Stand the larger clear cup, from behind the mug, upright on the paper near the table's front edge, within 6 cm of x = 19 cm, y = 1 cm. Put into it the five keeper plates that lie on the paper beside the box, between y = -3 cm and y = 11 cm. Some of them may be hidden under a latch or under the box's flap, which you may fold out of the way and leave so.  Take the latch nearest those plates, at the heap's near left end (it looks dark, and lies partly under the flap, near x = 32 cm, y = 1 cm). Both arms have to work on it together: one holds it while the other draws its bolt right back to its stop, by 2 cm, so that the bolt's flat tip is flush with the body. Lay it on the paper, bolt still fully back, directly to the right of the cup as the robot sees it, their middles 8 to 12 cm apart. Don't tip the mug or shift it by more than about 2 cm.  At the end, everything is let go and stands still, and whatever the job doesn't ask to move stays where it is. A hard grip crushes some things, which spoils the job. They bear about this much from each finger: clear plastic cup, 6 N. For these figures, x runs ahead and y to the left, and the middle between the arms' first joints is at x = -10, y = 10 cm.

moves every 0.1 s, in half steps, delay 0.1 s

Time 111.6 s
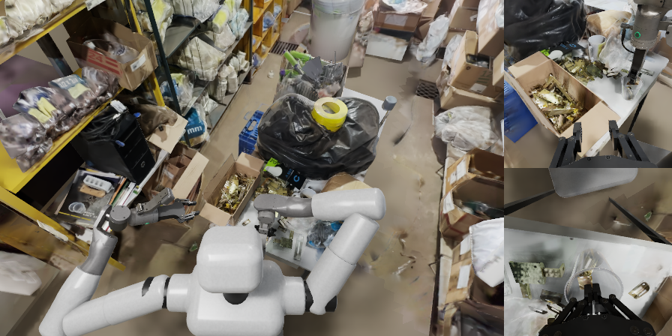C557 R518785350501600500401501517001e584677334 L455740362585540534538500407035e369733267

R499506504
R499506504
R499506504
R499502504
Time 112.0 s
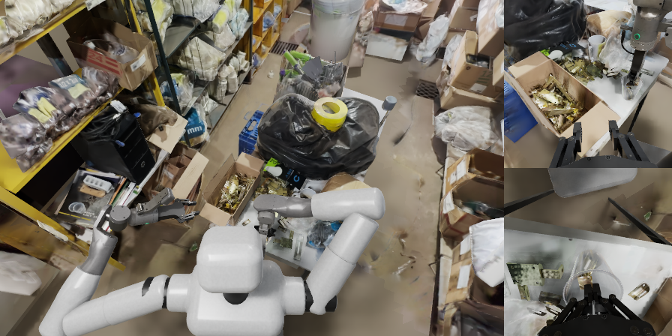C557 R518786350500600500401500517001e584677334 L455740362585540534538500407035e369733267

R499500504
R499500504
R499500504
R499500504
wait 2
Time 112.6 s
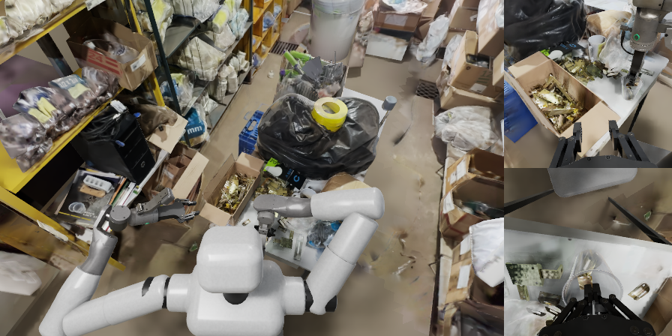C557 R518786351500600501402500518001e583677334 L455740362585540534538500407035e369733267

hold
hold
R500500500500502500514
R500500500500502500507
hold
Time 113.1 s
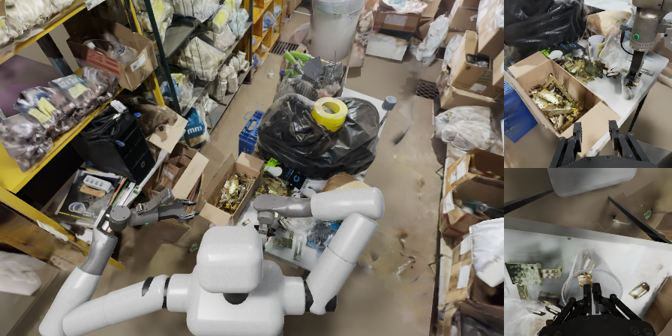C557 R518786351500600501402500518009e583677334 L455740362585540534538500407035e369733267

hold
hold
hold
hold
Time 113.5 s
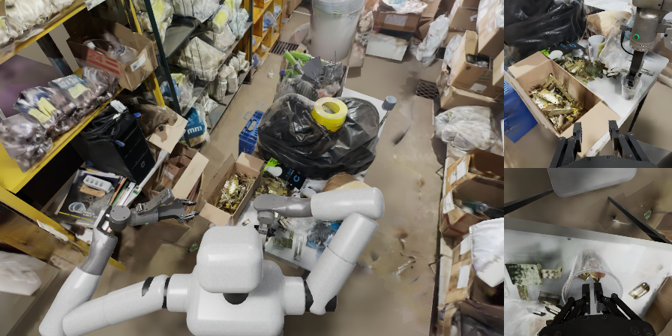C557 R518786351500600501402500518006e584677334 L455740362585540534538500407035e369733267

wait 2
R500488500
R500478500
R498470502
R499470504
R495470509
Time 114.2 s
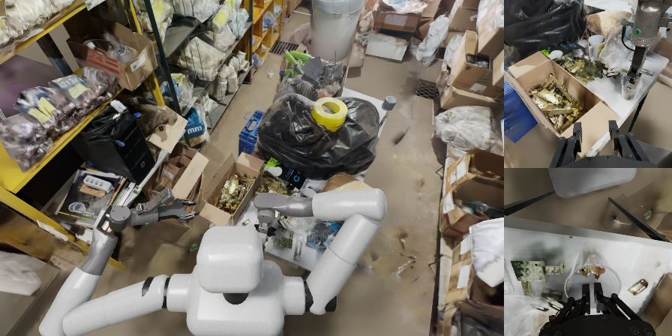C557 R518781351501600500402501519006e584676333 L455740362585540534538500407035e369733267

R492472513
R489476518
R487478518
R490486512e485484496
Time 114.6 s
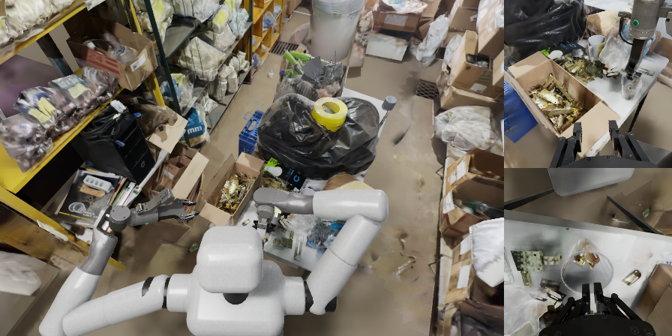C557 R516777353500600500402500519006e584674332 L455740362585540534538500407035e369733267

R495494505e489486496
hold
hold
hold
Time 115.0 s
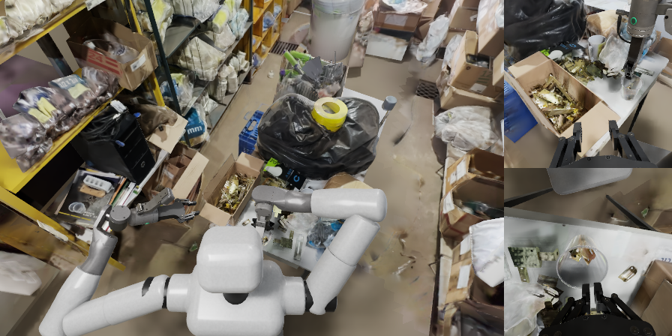C557 R516776354500600501402500519006e583674332 L455740362585540534538500407035e369733267

R492504499495504505500e503506504
R470512501487522518500e510524515
R444524507475548532500e520546525
R430532521464570540500e525566532
R434540543458584541500e530580534
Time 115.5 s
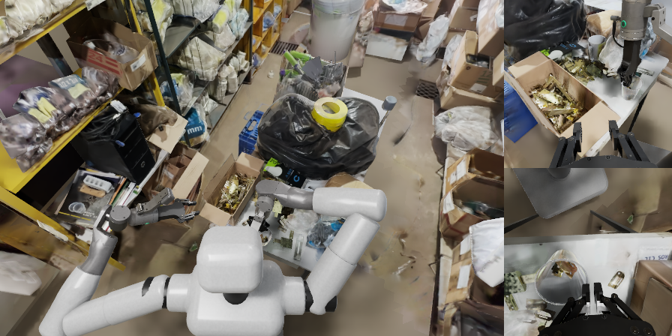C557 R503780356473595486418485556006e587683336 L455740362585540534538500407035e369733267

R451548564457592535500e533586527
R480560578460592527500e531586519
R504566576464582518500e530578511
R520564562471564511500e523562504
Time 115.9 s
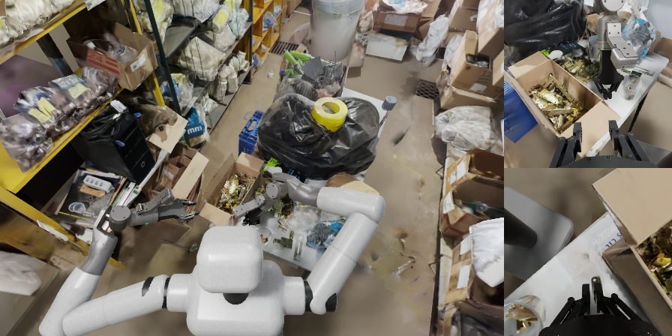C557 R498789370448585486463493593006e591695339 L455740362585540534538500407035e369733267

R518546536481540505500e514540502
R510522513492516501500e506518501
R502506502
hold
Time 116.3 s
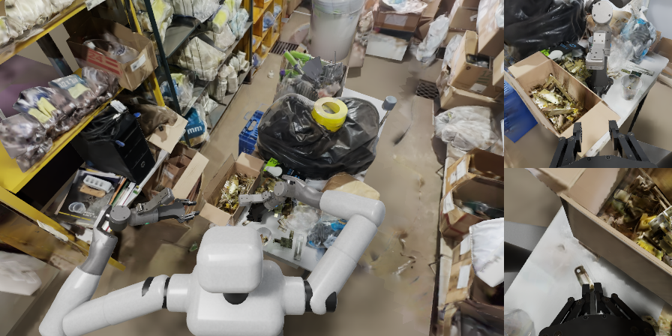C557 R500795375444582489480500598006e594702340 L455740362585540534538500407035e369733267

hold
hold
R498504500500500500514
R496506499500500500514
R496508499500500500509
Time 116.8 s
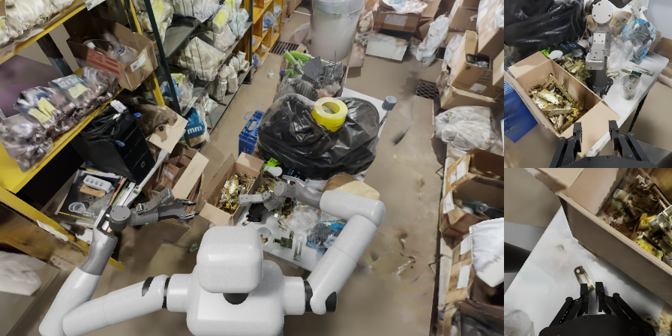C557 R500795375444582489480500598018e594702340 L455740362585540534538500407035e369733267

R496506501
R496506501
R496504501
R496504501
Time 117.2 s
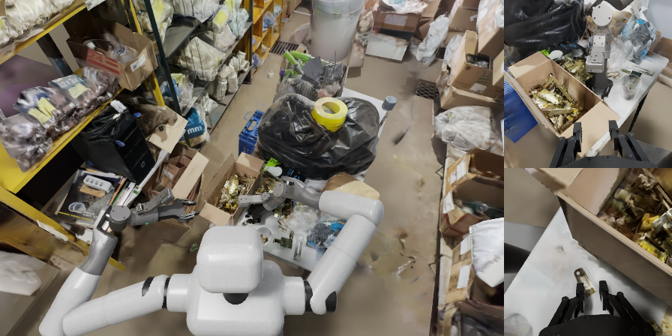C557 R499796374444582489480500598019e593703341 L455740362585540534538500407035e369733267

R494504501
R494506501500498500500
R496506501
R496504501
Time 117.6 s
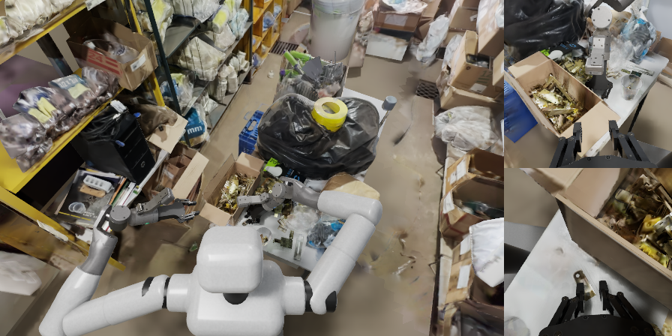C557 R499798374444582488479500598019e592703341 L455740362585540534538500407035e369733267

R496504501
R496504501
R496504501
R496504501
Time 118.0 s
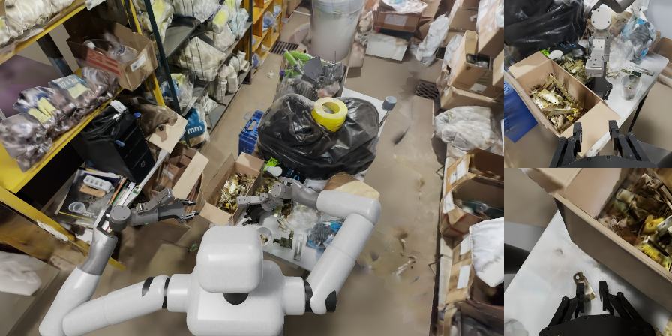C557 R498798374444582488479500598019e592704342 L455740362585540534538500407035e369733267

R498504500
hold
hold
hold
R500502500500498498480
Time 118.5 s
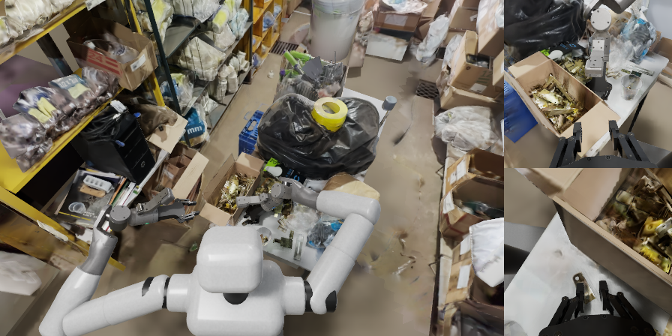C557 R498798374444582488479500598014e592704342 L455740362585540534538500407035e369733267

R500502500500500498480
R502502500500500500490
R502502500
hold
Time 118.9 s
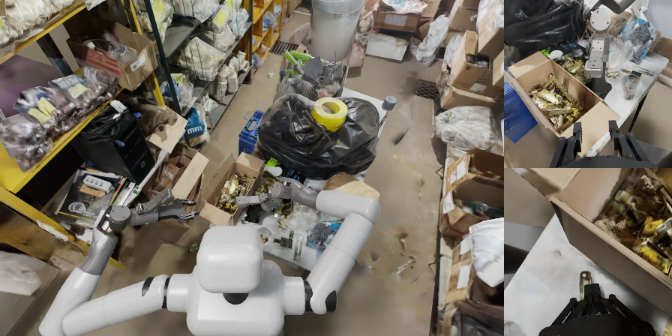C557 R498799375444582488479500598001e591704342 L455740362585540534538500407035e369733267

hold
R502490498
R502478500
R500468502
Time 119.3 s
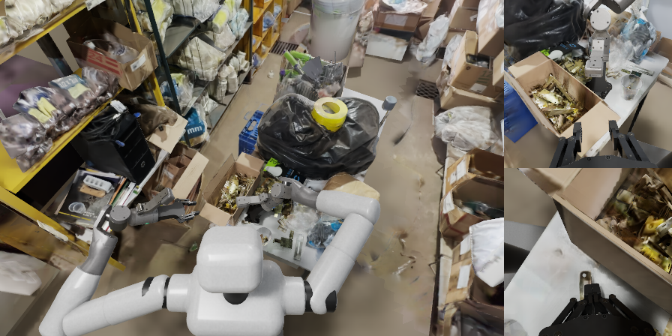C557 R498797375445583488479500598001e592703342 L455740362585540534538500407035e369733267

R498466500
R500466498
R500466498502498498499
R503468493501498494499
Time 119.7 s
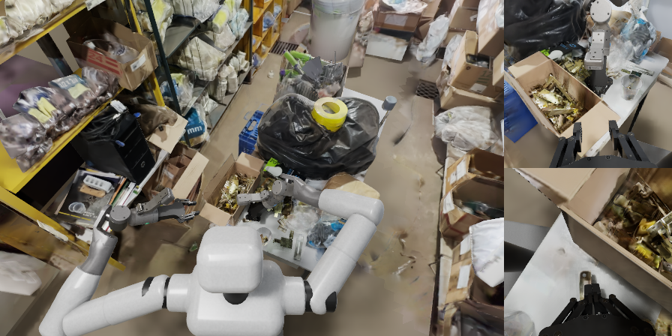C557 R500792374446583488479501598001e593700340 L455740362585540534538500407035e369733267

R504468489503496493499
R508472485503496495499
R510474484503498495499
R512476484503498495499
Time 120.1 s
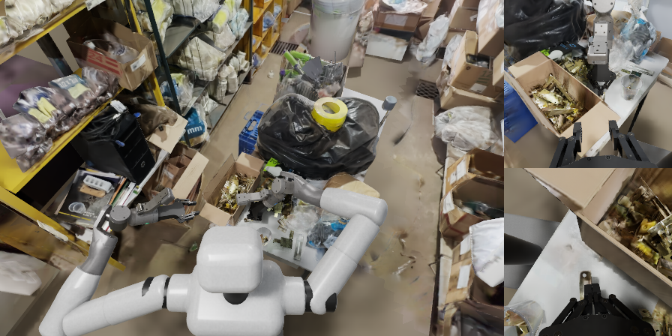C557 R502787372450586488477500597001e594696338 L455740362585540534538500407035e369733267

R512476484503498495499
R512478484501498496499
R511478482501496496499
R513478482
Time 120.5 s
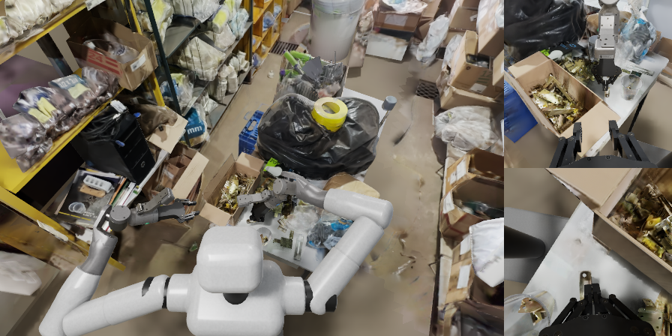C557 R504783369453588488476500597001e596693335 L455740362585540534538500407035e369733267

R513478482501498496499
R514480484
R514478484503498495499e517496481
R508486489
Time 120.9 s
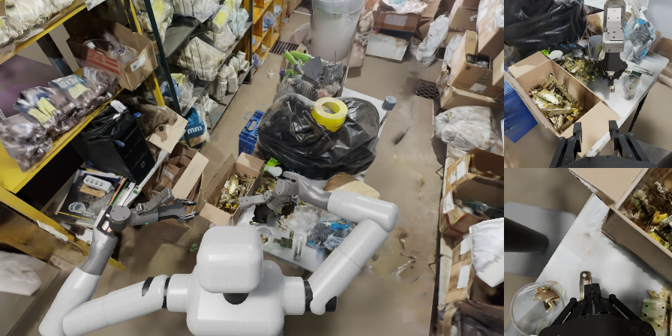C557 R508780366457590489476501597001e598691332 L455740362585540534538500407035e369733267

R495490495
R496496499
R496496499
R496496499
R496496499
hold
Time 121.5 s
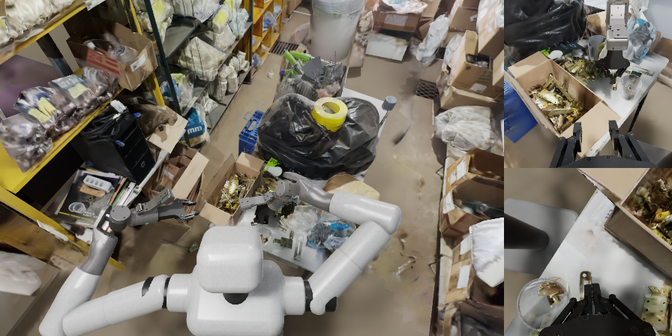C557 R508779365457590489475500597001e599691331 L455740362585540534538500407035e369733267

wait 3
R507494493
R514488484502498498499
R517486479501498494499
R519488479501498494499
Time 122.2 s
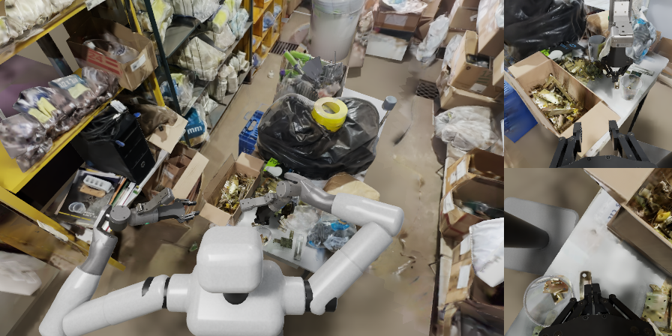C557 R509777363458590489474500597001e601690329 L455740362585540534538500407035e369733267

R519492479503498491499
R519496479502498489499
R519498477502496489499
R519502477502496489499
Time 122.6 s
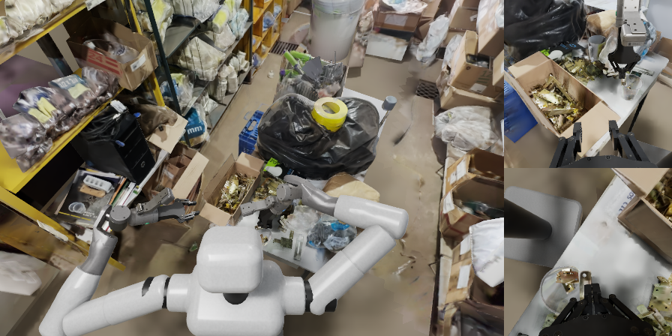C557 R513776358465593491472499596001e602688326 L455740362585540534538500407035e369733267

R512502484501498494499
R510506486501498492499
R512508486502498489499
R510508484502496489499
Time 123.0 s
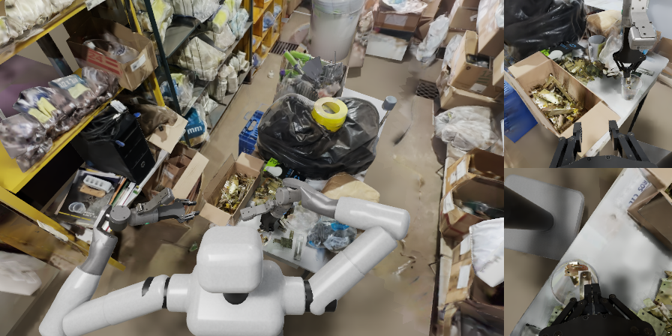C557 R515777355470595491471500596001e601686325 L455740362585540534538500407035e369733267

R510510486503496491499
R508512489503496491499e497504505
R508512489503498491499
R504508487501498492499
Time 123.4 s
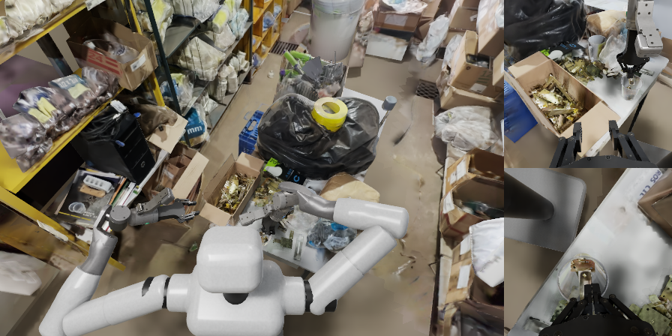C557 R517778353476597493469499595001e600686326 L455740362585540534538500407035e369733267

R503510491501498492499
R501510496501498494499
R501510496501498496499
R501510496501498496499
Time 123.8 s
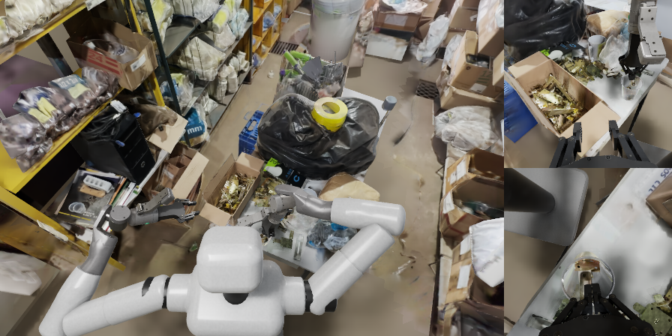C557 R517780352481598494468500595001e598685328 L455740362585540534538500407035e369733267

R501508496501498494499
R501508496501498494499
R501506496
R499506496
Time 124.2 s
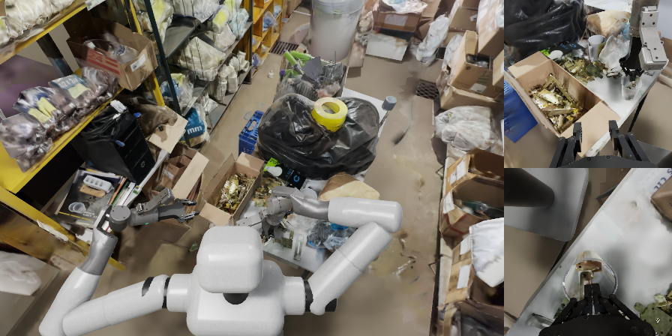C557 R517781351484599494467500594001e597684329 L455740362585540534538500407035e369733267

R500506498
R500508498
R500508498
R500508498
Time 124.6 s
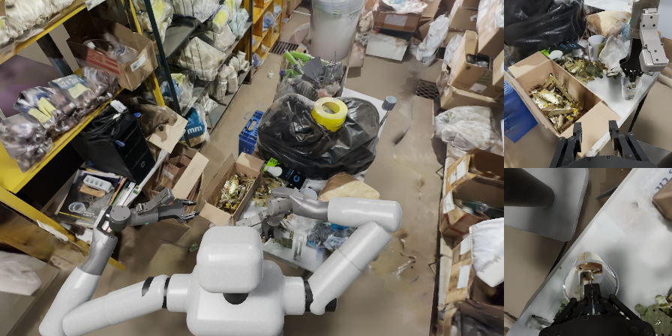C557 R517782351484599494467500594001e597685329 L455740362585540534538500407035e369733267

R502508498
R502508498
R502510498
R500510498
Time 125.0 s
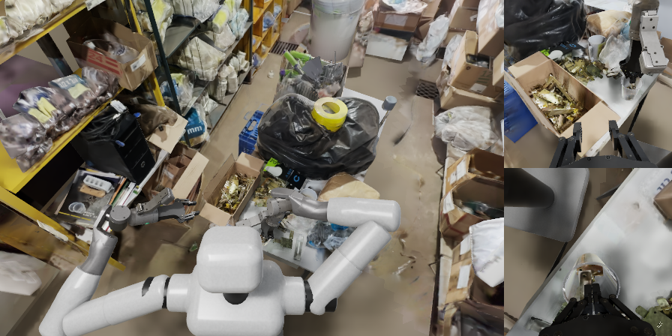C557 R517783351484599495467500594001e597685330 L455740362585540534538500407035e369733267

R502508498
R502504500
hold
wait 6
R500500500500500500514
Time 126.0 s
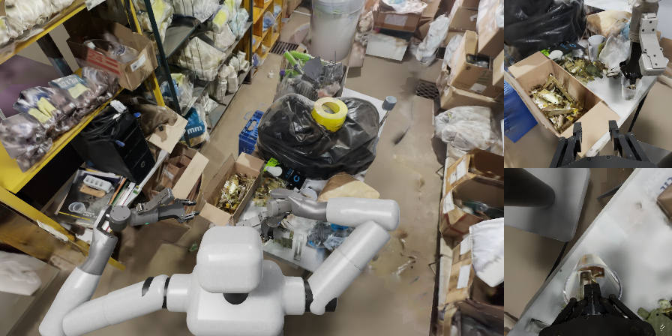C557 R517784351484599494467500594001e596685330 L455740362585540534538500407035e369733267

R500500500500500500506
hold
hold
hold
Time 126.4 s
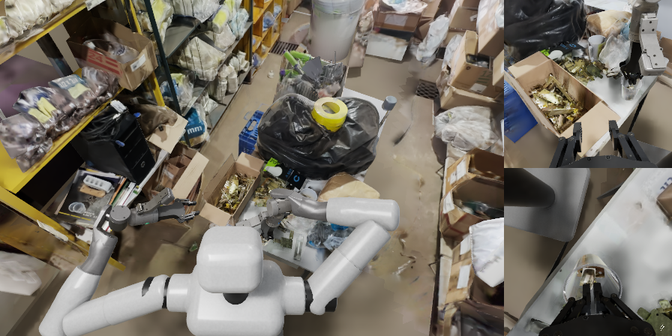C557 R517784351484599494467500594004e596685330 L455740362585540534538500407035e369733267

hold
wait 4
R502490502
R502480502
R501484504
